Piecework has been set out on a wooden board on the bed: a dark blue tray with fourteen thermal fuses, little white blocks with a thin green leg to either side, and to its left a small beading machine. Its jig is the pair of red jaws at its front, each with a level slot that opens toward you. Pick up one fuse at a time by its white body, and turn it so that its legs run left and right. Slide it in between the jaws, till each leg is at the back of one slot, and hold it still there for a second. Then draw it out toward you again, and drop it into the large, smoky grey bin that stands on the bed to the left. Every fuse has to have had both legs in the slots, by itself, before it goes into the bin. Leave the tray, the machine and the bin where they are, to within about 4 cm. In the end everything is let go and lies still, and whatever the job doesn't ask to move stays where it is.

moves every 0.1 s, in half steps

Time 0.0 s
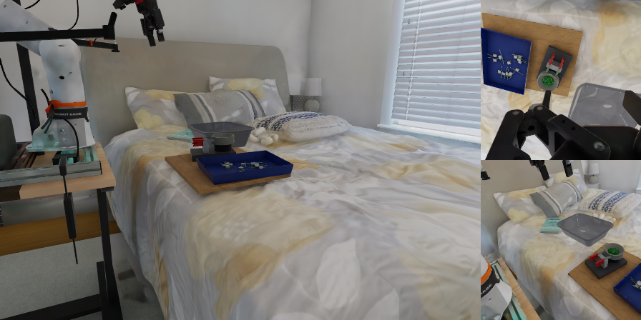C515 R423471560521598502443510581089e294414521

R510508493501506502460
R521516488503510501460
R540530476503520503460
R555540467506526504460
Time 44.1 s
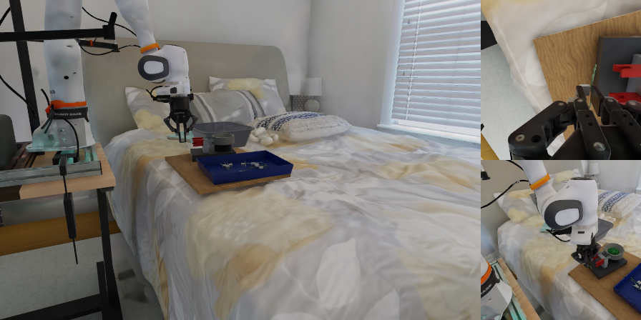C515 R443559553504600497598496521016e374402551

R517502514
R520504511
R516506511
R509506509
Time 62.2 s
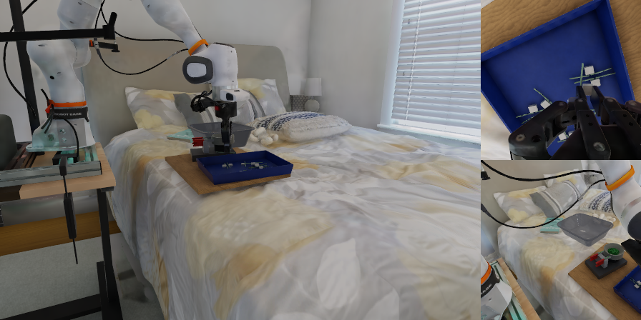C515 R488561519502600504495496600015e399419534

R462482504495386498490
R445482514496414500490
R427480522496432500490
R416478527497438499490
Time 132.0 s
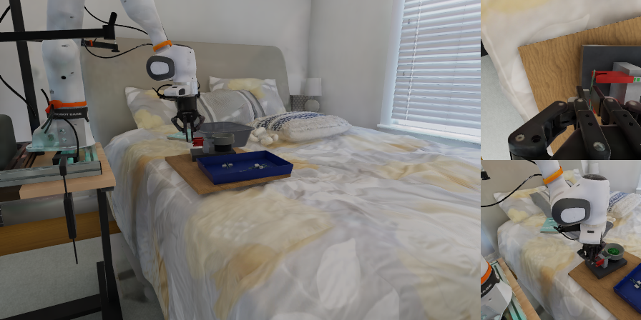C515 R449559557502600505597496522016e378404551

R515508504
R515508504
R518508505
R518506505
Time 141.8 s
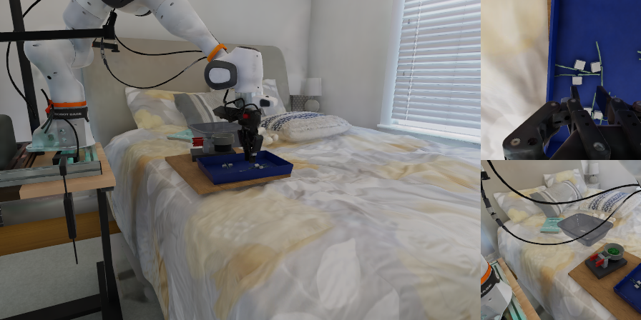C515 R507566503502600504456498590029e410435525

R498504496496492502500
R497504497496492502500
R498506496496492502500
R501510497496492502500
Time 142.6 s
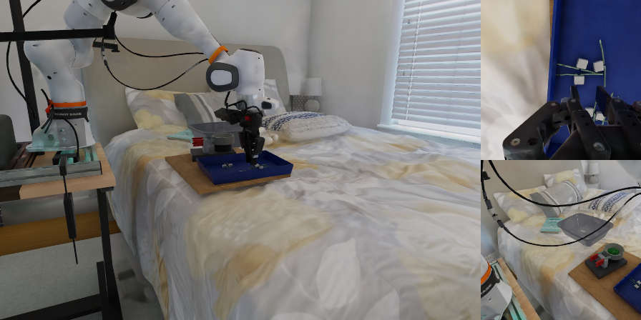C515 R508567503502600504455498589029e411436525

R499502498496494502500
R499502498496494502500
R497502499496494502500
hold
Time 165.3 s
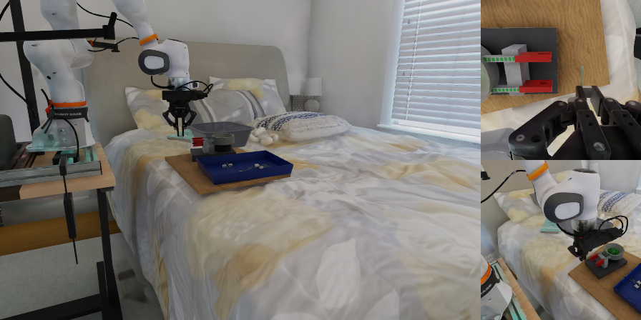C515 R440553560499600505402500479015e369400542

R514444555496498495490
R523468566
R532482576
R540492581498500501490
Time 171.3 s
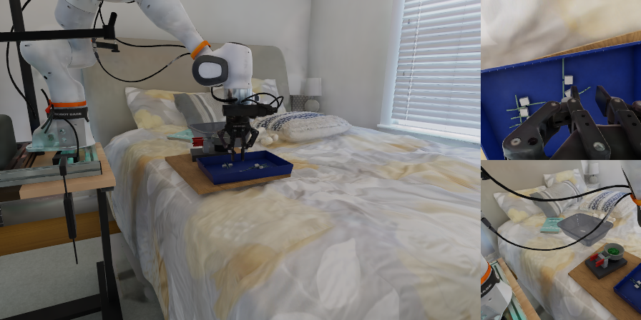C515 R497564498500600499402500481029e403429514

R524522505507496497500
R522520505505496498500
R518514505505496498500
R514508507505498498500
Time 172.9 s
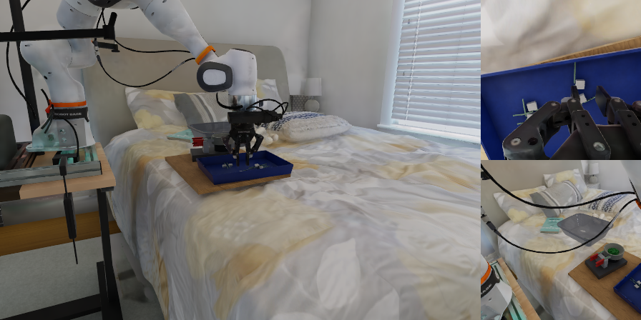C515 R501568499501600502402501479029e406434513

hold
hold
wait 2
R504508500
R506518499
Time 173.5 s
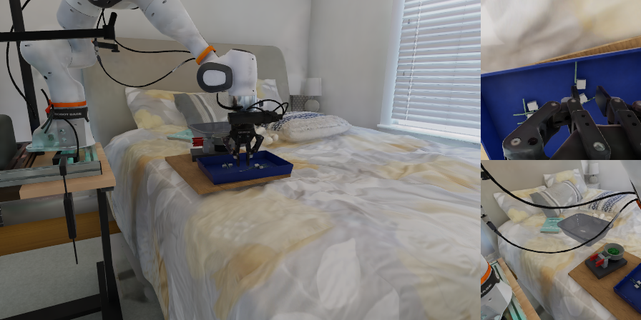C515 R501568499501600502402501479029e406434513

R506528499
R506532499
R504530498
R503520497
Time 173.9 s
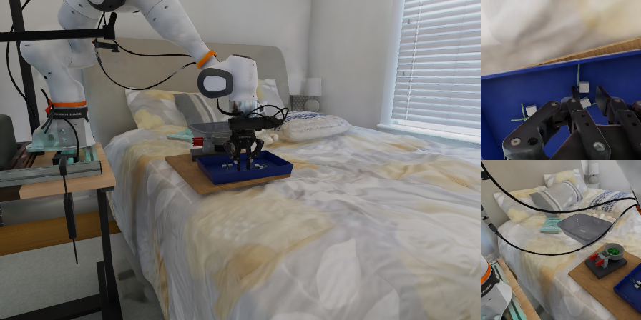C515 R502572499501600503402502480029e407437513

R503516497
R504514494
R502514495
R502514495
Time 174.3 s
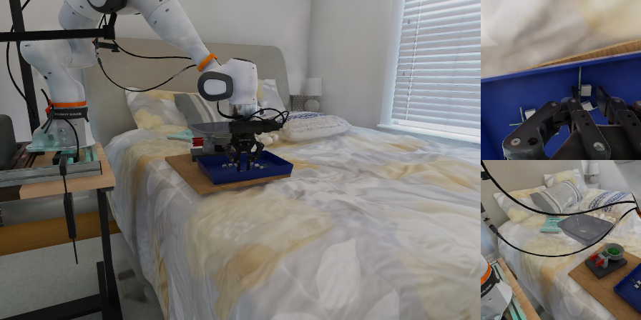C515 R502574499501600503402502480029e408438512

R502514495
R502510495
R502506495
R502502495
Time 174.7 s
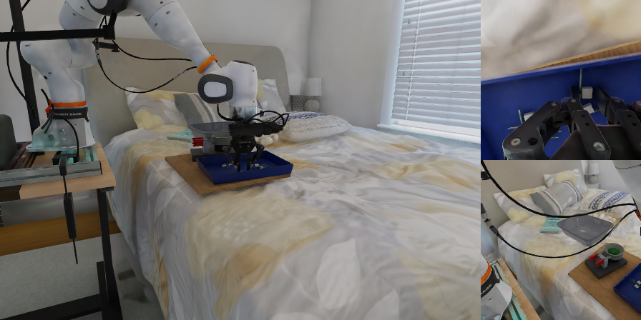C515 R502576499501600503402502480029e409439512

R502500495
hold
hold
hold
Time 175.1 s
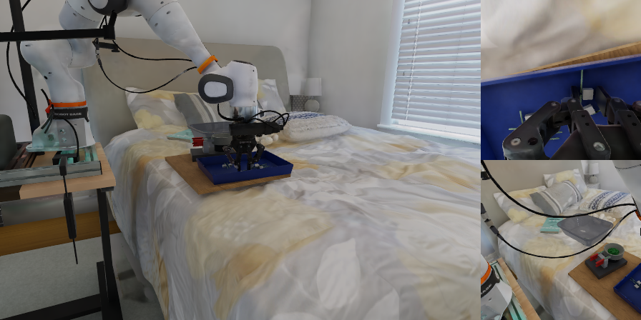C515 R502576499501600503402502480029e409439513

R499500498497498499472
R497500499498498501472
R497500499498498501476
R497500499498500501485
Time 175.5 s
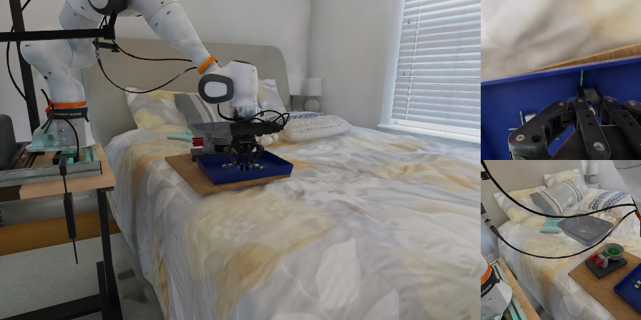C515 R503576499501600502402502479015e409439513

R497500499500500500485
R497500499500500500485
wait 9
R488488503
R480476504
R480456504
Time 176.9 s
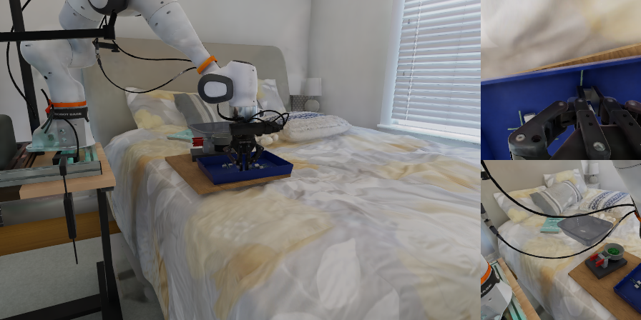C515 R502576499501600502402502478015e408438513

R481436506
R477414512
R470402522
R444416540
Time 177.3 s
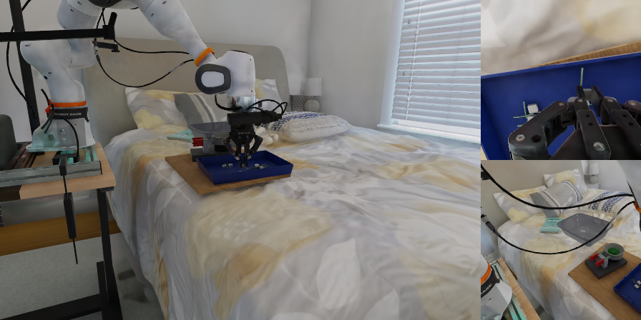C515 R501567498503600500402503478015e405432514

R420436556
R404454565504502505490
R398468570
R398474570
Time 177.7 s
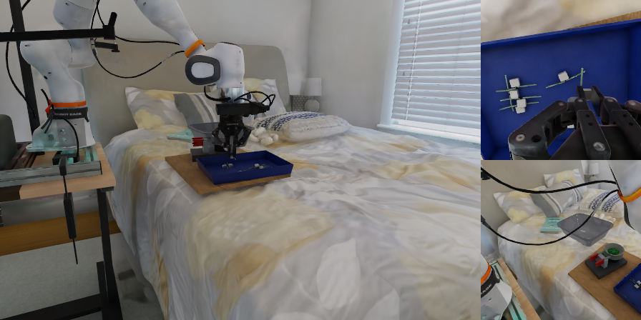C515 R490563505501600501403501477015e399423517

R401476568
R401474568
R403472567
R405470567
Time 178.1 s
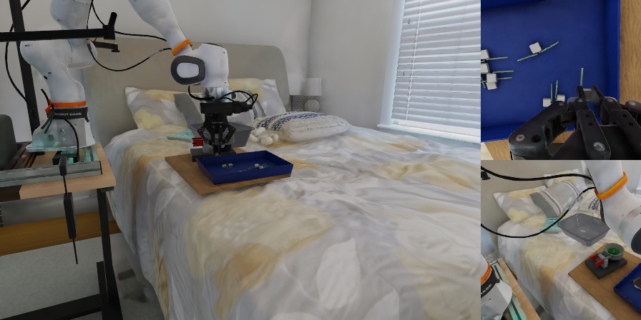C515 R478562514501600501403501477015e393416520

R407470566
R407470566
R409472565
R409472565501502497490
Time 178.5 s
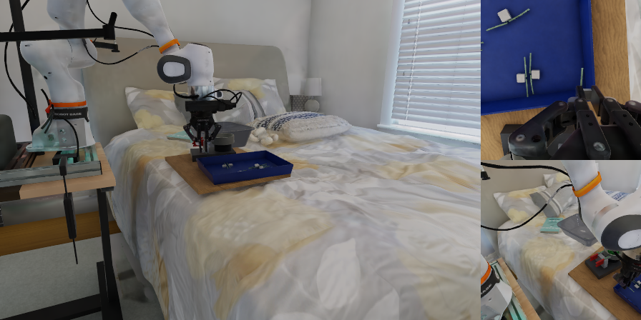C515 R465562522501600502403501477015e387411524

R410472564
R412472563
R415472569
R418472572
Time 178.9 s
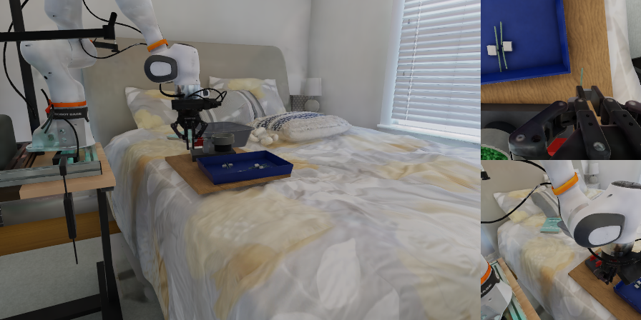C515 R452561530501600502403501476015e381406529

R423474574
R438478582
R454482588
R467486589
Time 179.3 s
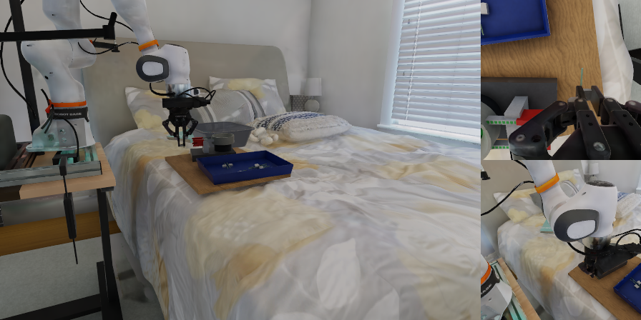C515 R443561542501600502403501477015e377403534

R481486570
R494488560
R504490549
R511490543
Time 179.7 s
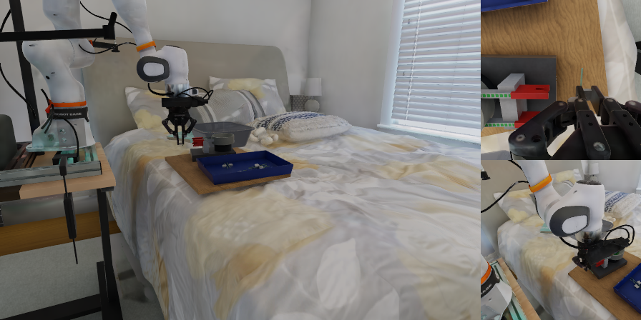C515 R441561550501600502403501477015e376403537

R513492538
R519492529
R526494519
R533494514
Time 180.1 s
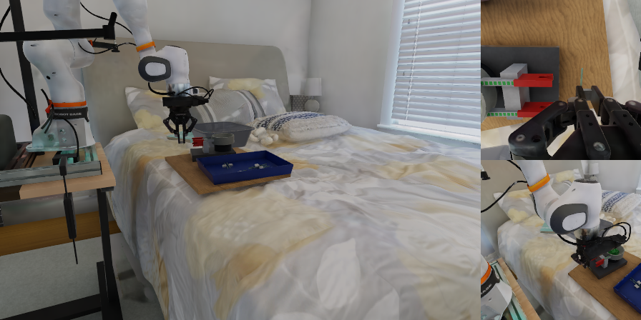C515 R442560554502600502403502478015e377403538

R534496511
R529498511
R524500509
R518500507
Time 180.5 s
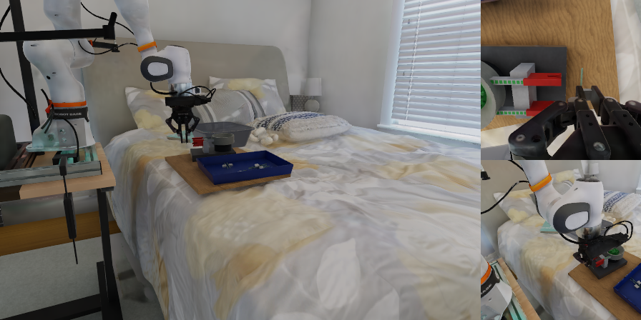C515 R444560555502600502403503478015e377403538

R516498506
R513498505
R516500506
R517502508
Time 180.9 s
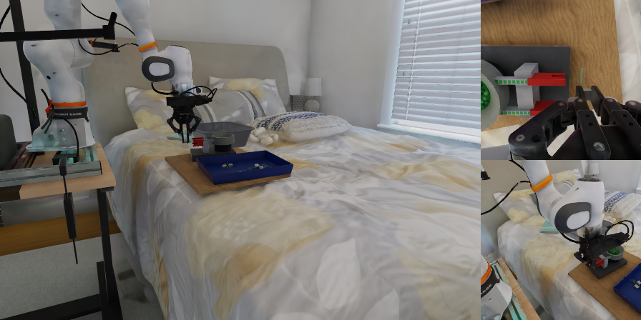C515 R445560555503600502403503478015e378404538

R511504506
R509504505
R505502502
hold
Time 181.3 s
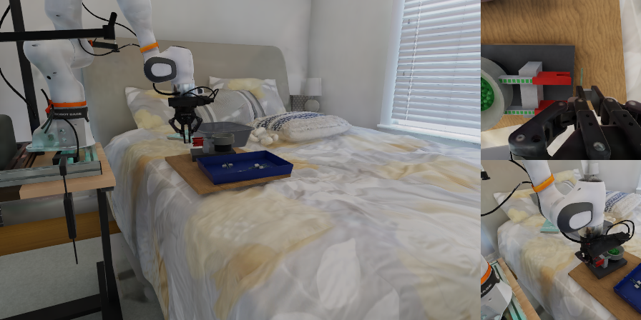C515 R446561556503600502403503478015e379404538

hold
hold
hold
hold
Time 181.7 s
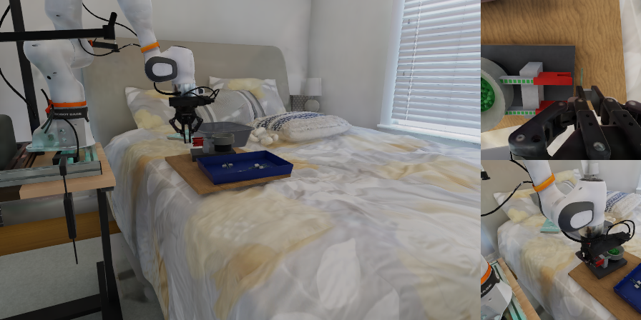C515 R447561556502600502403502478015e379404538

hold
hold
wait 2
R503502501498500501490
R508502503497498499490
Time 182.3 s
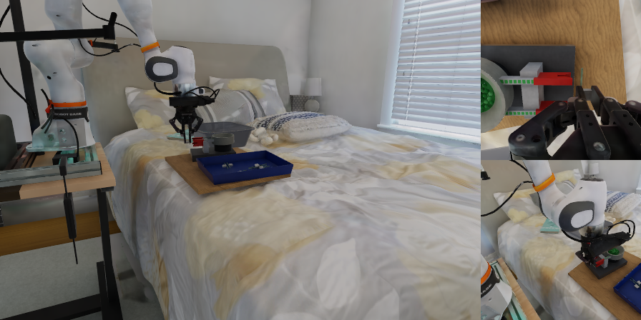C515 R447561556502600501403502478015e380404538

R515500504
R518500507
R520500506
R522502505
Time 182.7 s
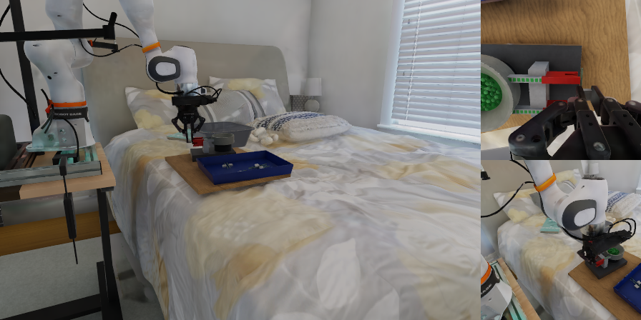C515 R449560556502600500403502477015e381405538

R522502505
R520502506
R520502504
R517502503
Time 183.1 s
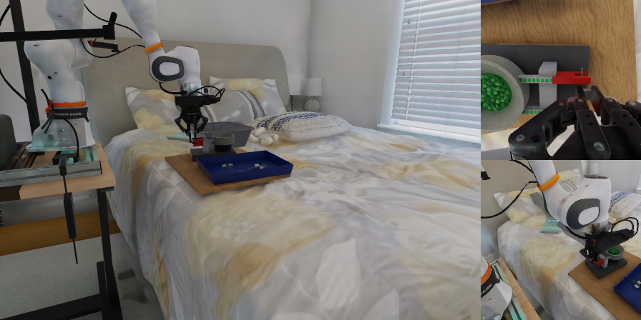C515 R452560557502600500403502477015e382406538

R515502504
R510502502
R505502502
hold
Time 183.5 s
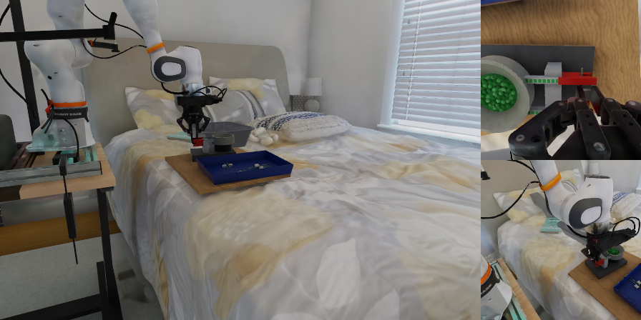C515 R454560557502600501403502477015e383406538

hold
hold
hold
hold
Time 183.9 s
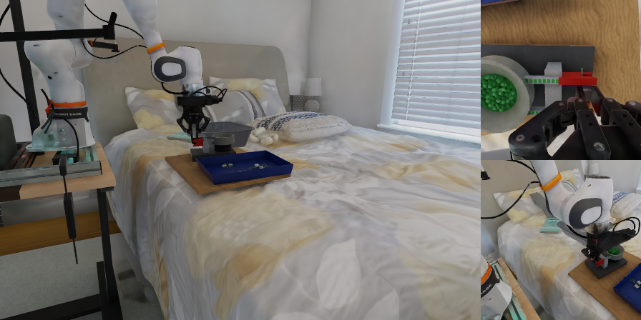C515 R454561557502600501403502477015e383406538

hold
hold
hold
hold
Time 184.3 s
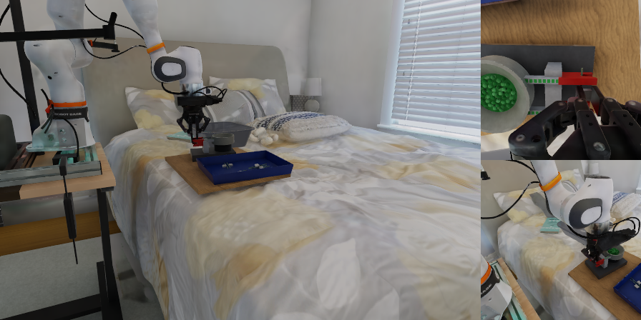C515 R454561557502600501403502477015e383406538

hold
hold
hold
hold
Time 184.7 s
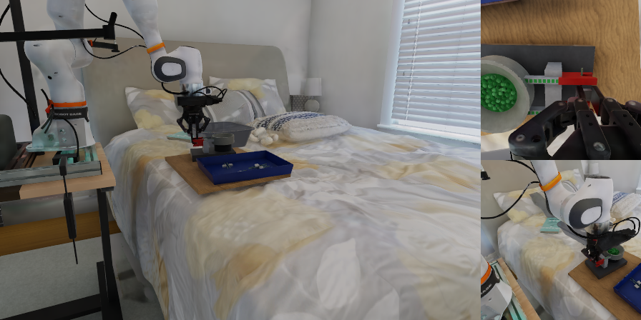C515 R453561557502600501403502477015e383406538

R488502499
R476502495
R457502491
R440502487
R420494483
R397490480
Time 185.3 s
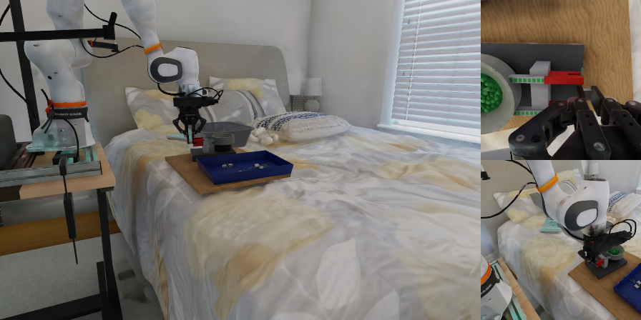C515 R448562557501600500403501477016e381405539

R406460485
R427428493500502496490
R461408515499506494490
R480402529498508495490
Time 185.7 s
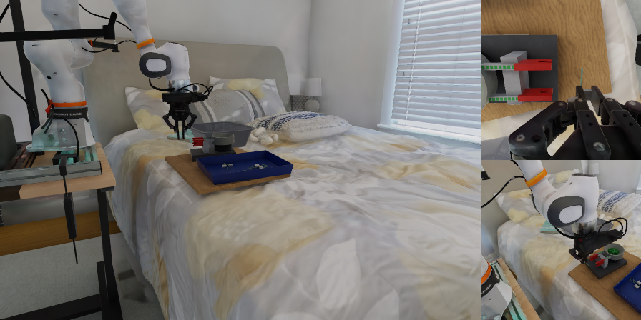C515 R440556559500600501402501479016e372401541

R499424547497512497490
R512450560499514498490
R523472571500516500490
R531486580501516502490
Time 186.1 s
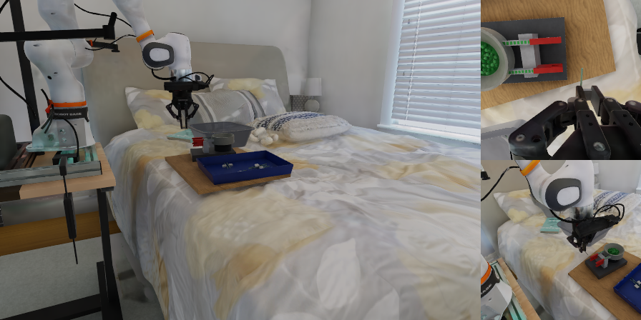C515 R443548568502600500401502485016e365399545

R539494583501516502490
R543502586501516502490
R545506587502516504490
R546508589502516504490
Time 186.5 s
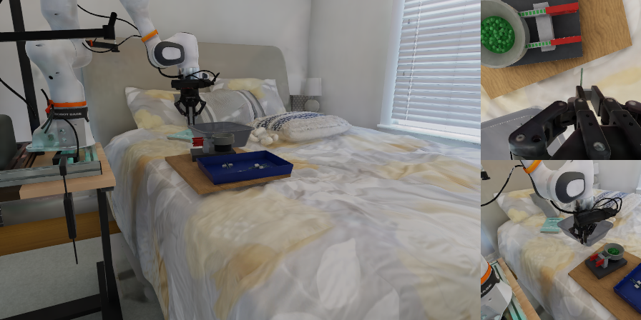C515 R449546580502600499400502493016e370400546

R546508589502516504490
R548508588502516504490
R548506588502516504490
R549506585502516504490
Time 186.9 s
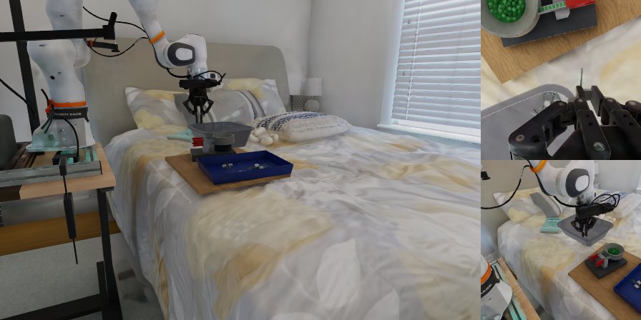C515 R455546593502600500400502501016e378404548

R551508585502516504490
R553510584502516504490
R553512584500514504490
R552518582499514503490
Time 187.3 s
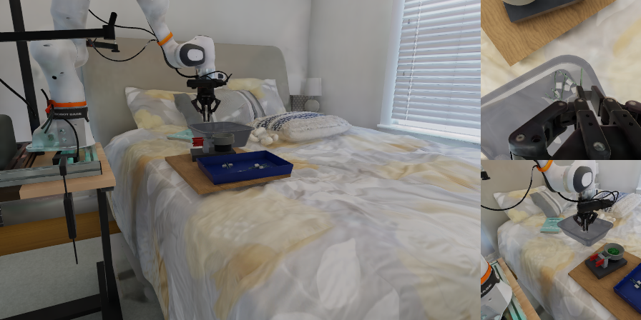C515 R462546606501600500400501509016e386409552

R552522582499514503490
R550524578501514502514
R547524575501512502513
R539514538501512502513
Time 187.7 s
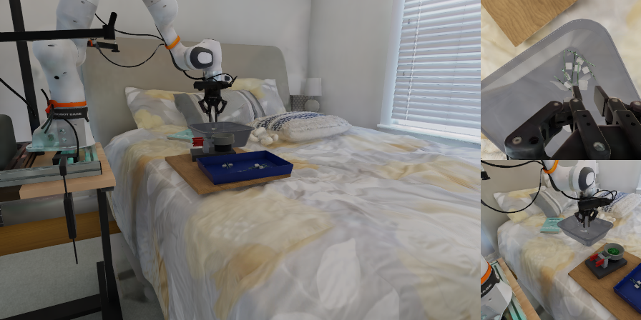C515 R468549617500600500401500515027e393414556

R529504502501510502500
R524494461501512502500
R522484436501514502500
R518480418501516502500
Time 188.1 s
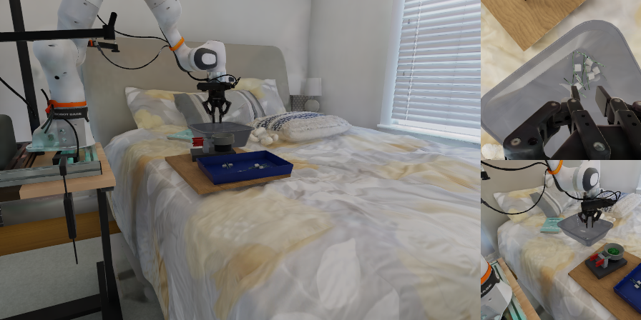C515 R473550614500600499402501521029e395416556

R514478404503518501500
R507476403503518501500
R499480400505518502500
R495484401505516502500
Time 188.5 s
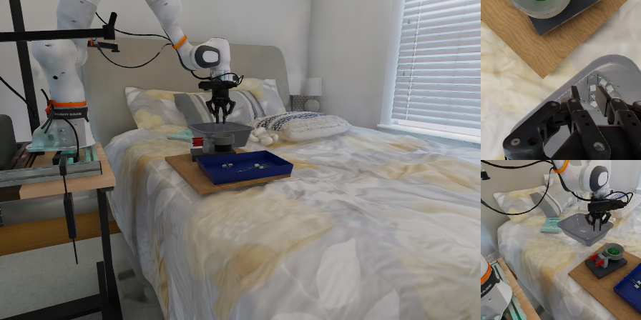C515 R477548599500600498405501531029e394415551

R495486406505516502500
R497488405506516499500
R498490407506516499500
R499490409508514499500
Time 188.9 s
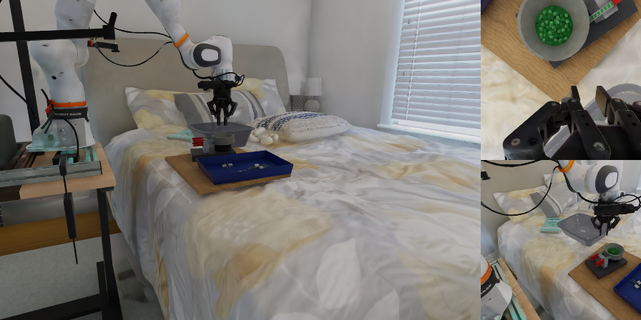C515 R480548585499600497408500539029e393413547

R500490408508514499500
R500490408508514499500
R502492411507514497500
R502492411507516497500
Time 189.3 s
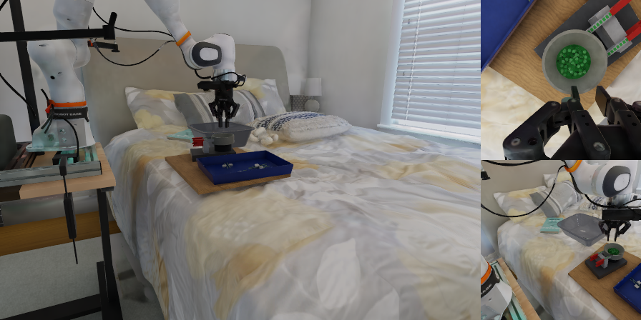C515 R482548570499600497412500547029e392412543

R502492411507516497500
R501492414509516496500
R503492413509514496500
R504492411509514496500
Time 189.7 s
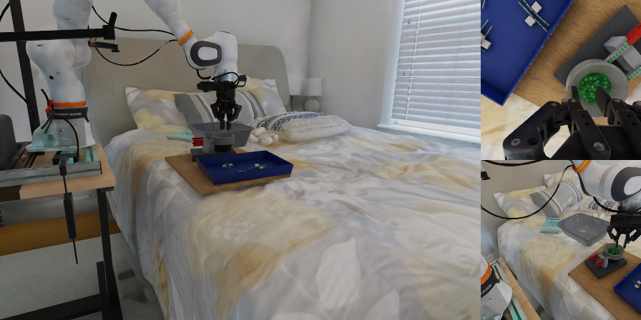C515 R485548556499600498416500555029e392412539

R503492413507514497500
R505496412507516497500
R510500414507516497500
R513504417507516497500
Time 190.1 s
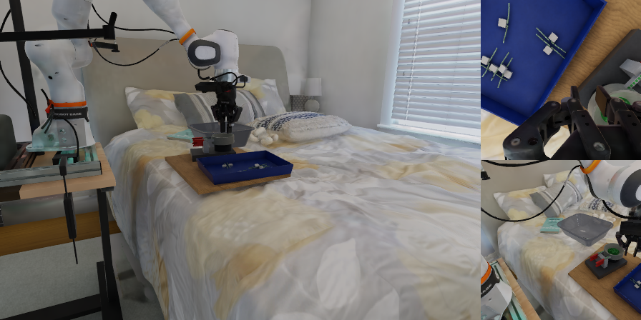C515 R486548542499600498422500562029e392412536

R516512418509516496500
R518522418509516496500
R520530421509514496500
R523538420509514496500
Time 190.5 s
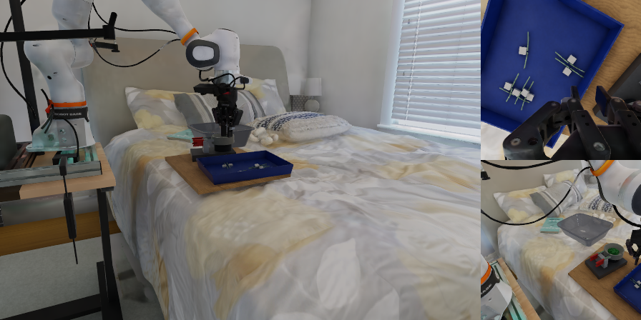C515 R487550528499600498427501569029e393414532

R524542421509514496500
R525542423509516496500
R527546422509516496500
R529546422508516494500
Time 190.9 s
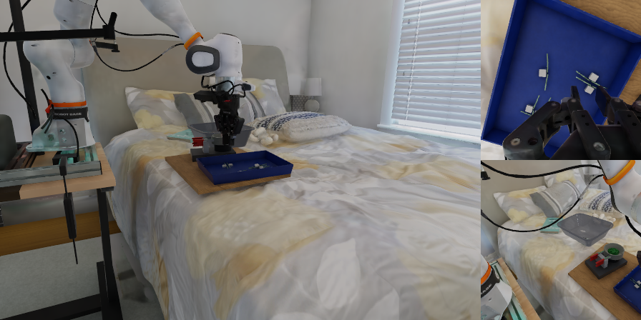C515 R489555516499600499434500575029e397418527

R529544428508514494500
R525536447506510495500
R528536464506508495500
R531534475506508495500
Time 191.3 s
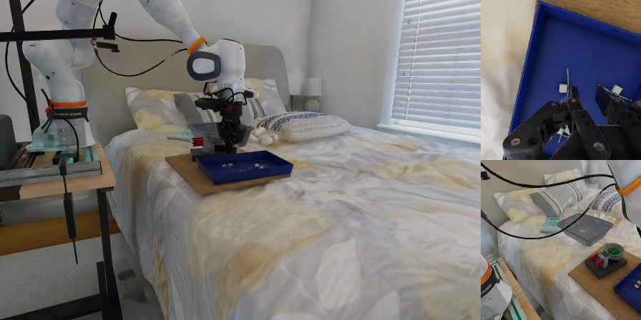C515 R492560507499600499438500579029e401422524

R531534482508508494500
R527528486508508494500
R525526491506506495500
R523524497506504495500
